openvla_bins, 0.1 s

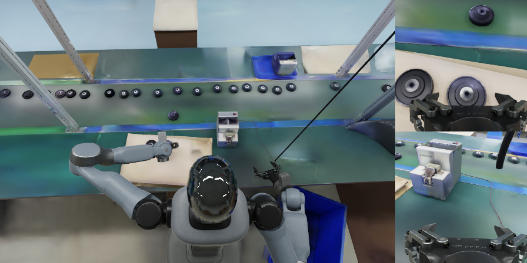R 367 188 1252, -23 -41 88, 96 -27 13, 103. L -192 87 1384, -5 -1 100, 99 -10 5, 102. Camera 1298, -1 -48 -88

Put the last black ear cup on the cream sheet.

128 128 128 128 128 128 255 129 122 123 127 128 128 255
